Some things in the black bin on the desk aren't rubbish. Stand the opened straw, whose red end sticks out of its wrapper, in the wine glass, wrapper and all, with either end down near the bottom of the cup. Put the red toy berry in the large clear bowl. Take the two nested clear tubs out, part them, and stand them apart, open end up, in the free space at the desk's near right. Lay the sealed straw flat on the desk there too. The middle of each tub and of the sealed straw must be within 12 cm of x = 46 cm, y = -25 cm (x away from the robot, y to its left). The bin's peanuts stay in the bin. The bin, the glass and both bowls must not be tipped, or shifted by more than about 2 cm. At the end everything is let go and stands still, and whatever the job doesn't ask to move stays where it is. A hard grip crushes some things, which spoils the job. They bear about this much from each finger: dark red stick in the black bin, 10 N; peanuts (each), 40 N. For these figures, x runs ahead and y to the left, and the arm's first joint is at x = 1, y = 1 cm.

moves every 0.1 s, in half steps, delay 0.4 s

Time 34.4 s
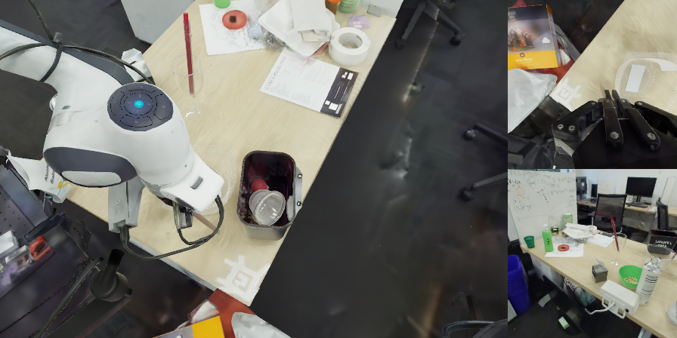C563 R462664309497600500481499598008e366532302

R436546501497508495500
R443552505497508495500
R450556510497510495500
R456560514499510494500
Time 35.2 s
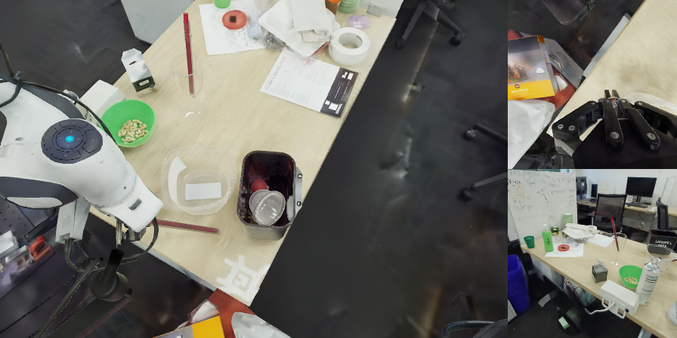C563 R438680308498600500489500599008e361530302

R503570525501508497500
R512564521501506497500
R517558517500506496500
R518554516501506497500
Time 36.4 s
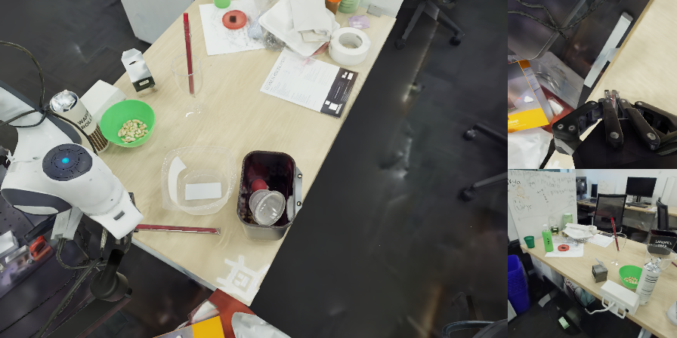C563 R426704312498600498499502600008e376540310

R534524515
R533520514
R535516513
R535512514
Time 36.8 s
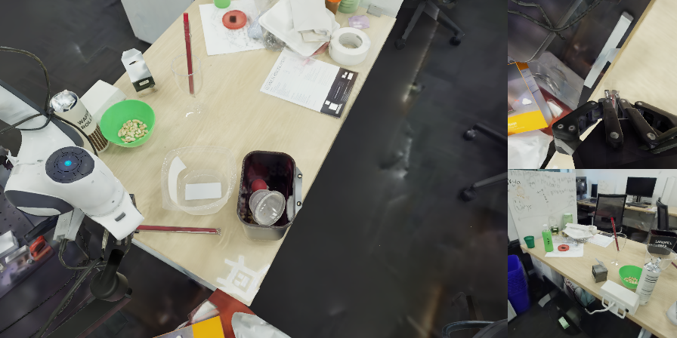C563 R425706312498600498499502600008e377541310

R534512515
R534510515
R527510512504502498517
R518510505502502499517
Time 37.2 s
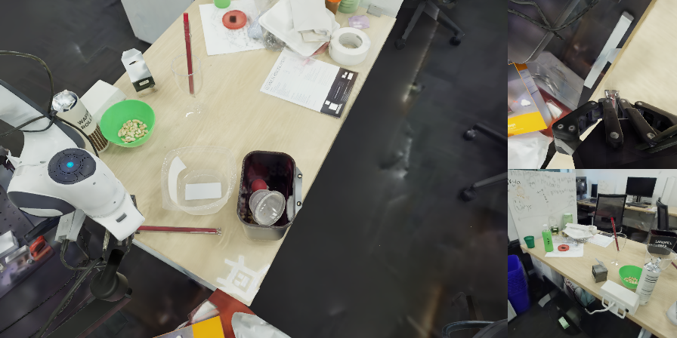C563 R425708312498600498499502600008e379542310

R509508500502500499514
R502504499
hold
R497496499
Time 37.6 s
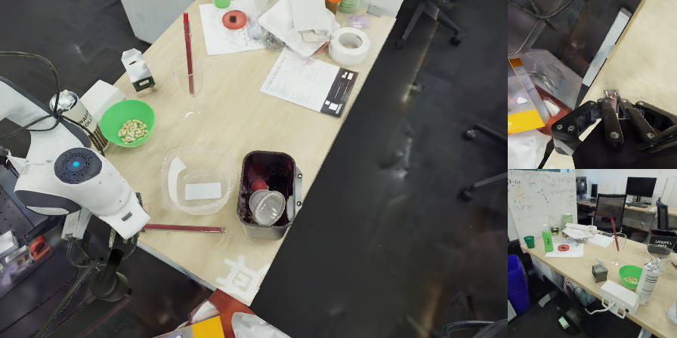C563 R429709314500600500501500600022e380544310

R498494501
R498494501
R498494501
R497494499
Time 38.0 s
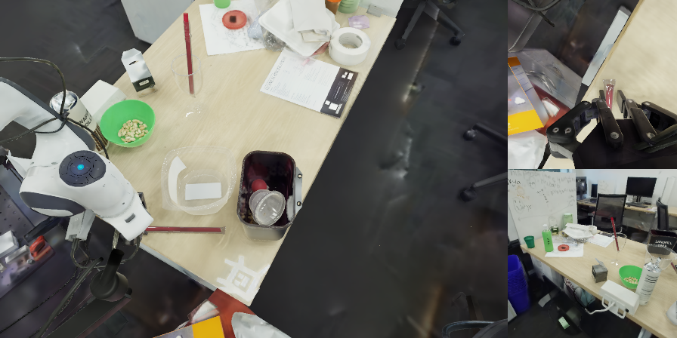C563 R430710314500600500501500600026e382545310

R497494499
R497494499
R497494499
R497494499
R497494499
R496496500
R496496500
R495498498
R496500500
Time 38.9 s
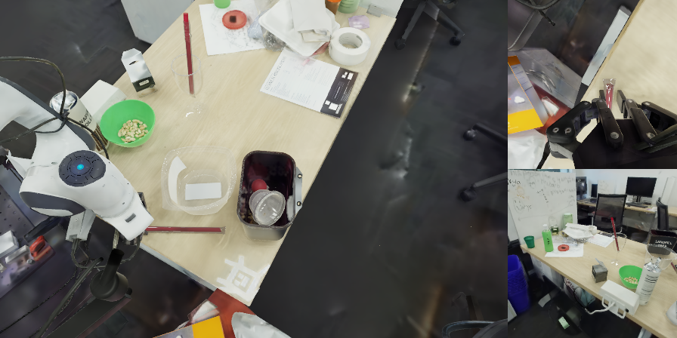C563 R430709314500600500501500600026e382545309

hold
hold
hold
hold
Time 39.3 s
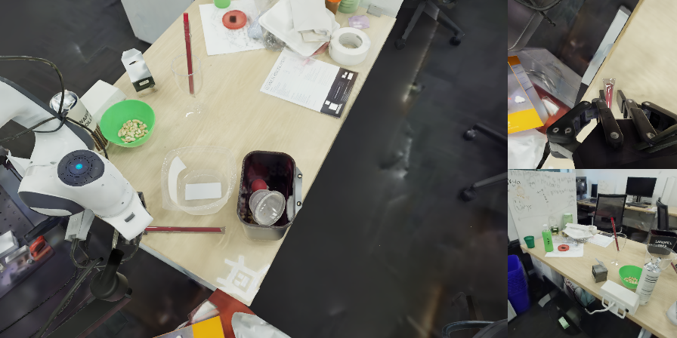C563 R430709314500600500501500600026e381544309

R502472499500498500525
R502446499501496502525
R504400500503490503522
R506364499503486503511
R524342504505482502500
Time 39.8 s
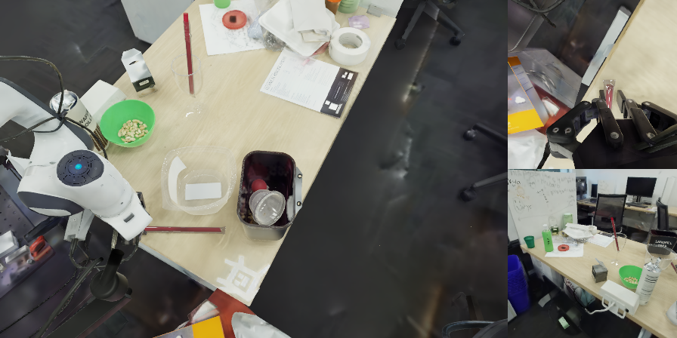C563 R430709314500600500500500600028e379543309

R541336507506480504500
R569354512508478503500
R596374513506478504500
R606408510503480503500
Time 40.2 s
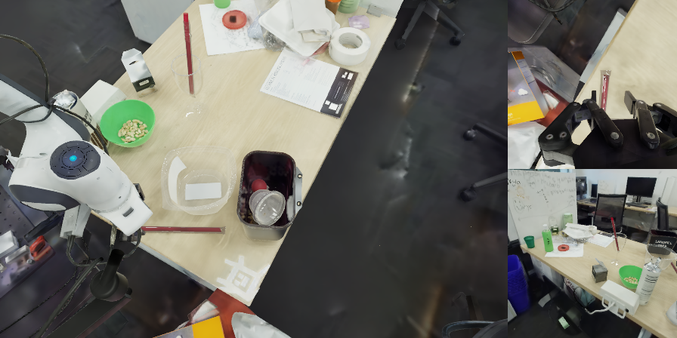C563 R433694315499600503496497600050e370536306

R606438506502482504500
R603460503500484504500
R582480497498488505500
R586486500498490505500
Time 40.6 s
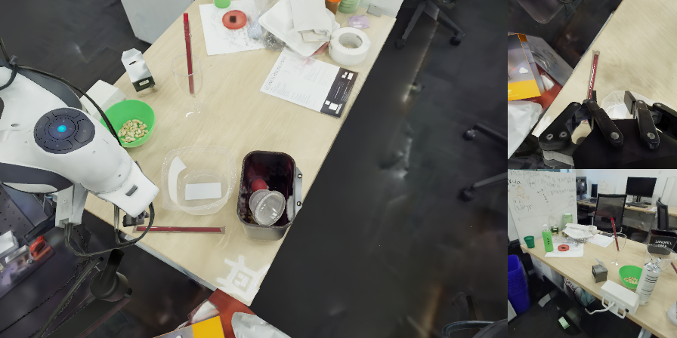C563 R443672319499600509486491599050e358529302

R591486502499490507500
R601480504501488506500
R589488503501490506500
R593488505501490506500
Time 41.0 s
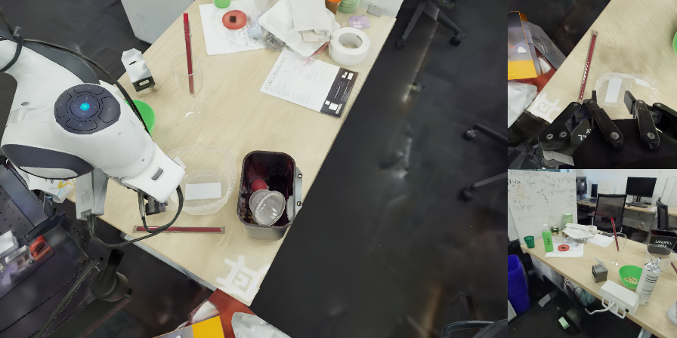C563 R454664321498599511479489597050e360529301

R595488509501490506500
R603484514503488505500
R589490512503490505500
R595500511503490505500
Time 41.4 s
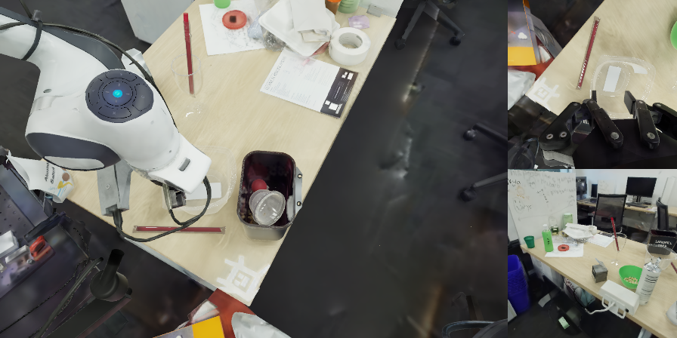C563 R464658322497599512473488596050e364532302

R603508512503490505500
R612512514503488505500
R598518512503490505500
R601534513503490505500
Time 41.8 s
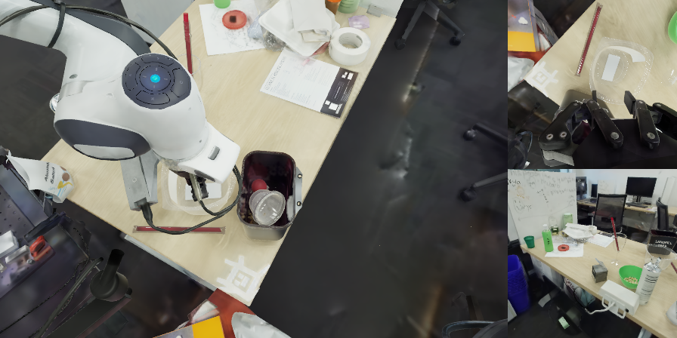C563 R476652324495599514467485593050e372536304

R600544511503490507500
R600550511503490507500
R595552511503490505500
R574548508502494504500
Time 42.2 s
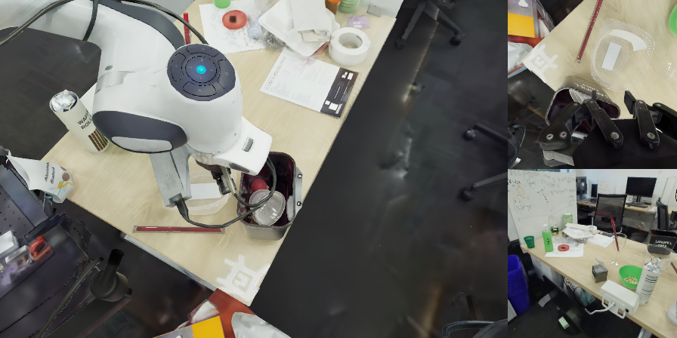C563 R486651326494599515463484591050e379542305

R562546506500494504500
R553542504500496504500
R549540501
R545540501502498504500
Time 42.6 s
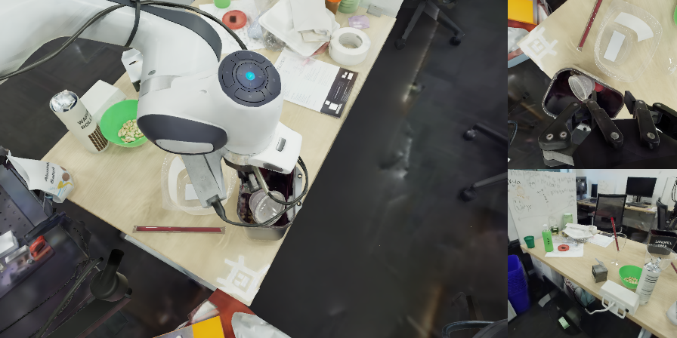C563 R497654328492598517458481589050e388550305

R539540499
R537538498500498504500
R534538497
R533538500500498504500
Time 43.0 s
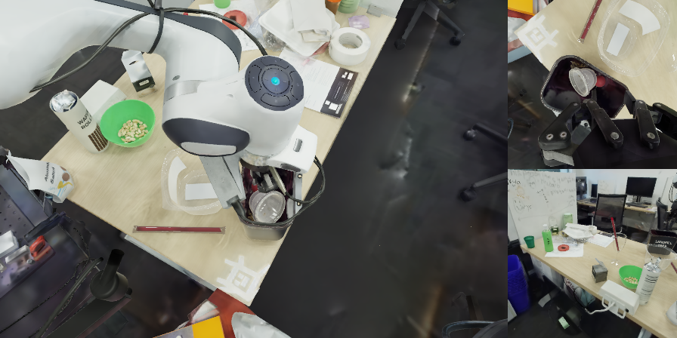C563 R502656330491598517457481588050e392555306

R530536499
R523534498
R520530495
R515528495
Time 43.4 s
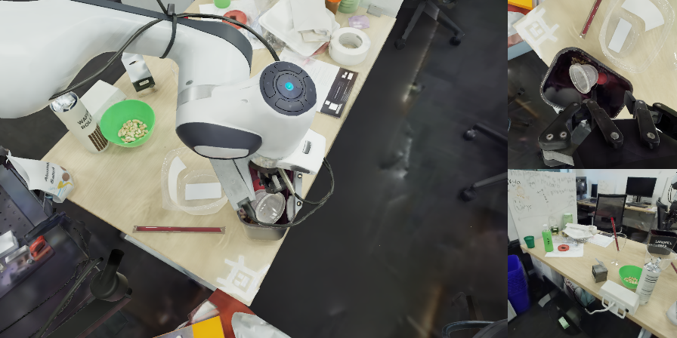C563 R505658330491598518456480587050e395559306

R513526494
R511526495
R511524495
R509518496
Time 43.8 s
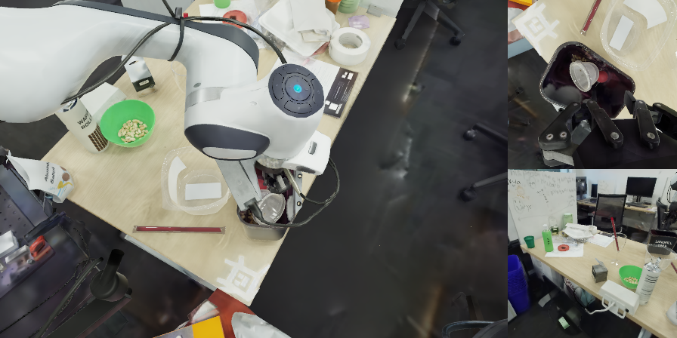C563 R506659330490598518455479587050e397562306

R507508497
R504500498
R500494500
R497494499
